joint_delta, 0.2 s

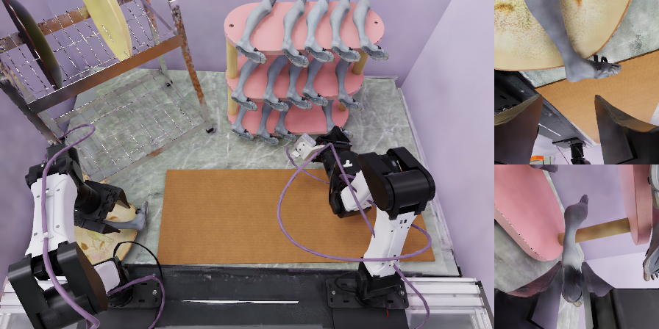R joints 12 111 26 82 3 -69, 434 -253 106, 99 16 -5, 10 -34 94, 21. L joints 22 65 47 -68 8 -51, 165 316 102, 12 -11 -99, 95 -28 15, 60. Camera -184 19 944, 52 -2 -86, 0 -100 3

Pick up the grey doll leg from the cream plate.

R464527536484432513479 L566519486557457543501
